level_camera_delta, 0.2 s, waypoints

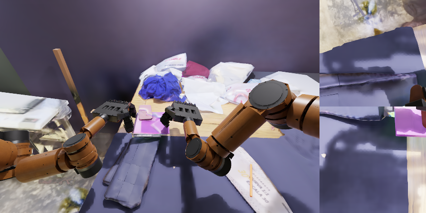R 54 521 552, -42 91 2, -59 -25 -77, 61, tips -95 -72 150, -110 -133 153, -89 -154 147, -37 -90 43, -19 -109 35. L -168 528 542, 23 97 -9, -37 17 91, 101, tips -89 63 157, -138 166 149, -117 189 141, -37 90 43, -18 109 35. Base. Camera 601, 0 60 80, 100 0 0

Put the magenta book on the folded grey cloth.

R500500500500500500499t500500500m500500499r500500500l500500500 L500500500500500500499t499500500i499501499m500500499r500500500l500500500 B490501501
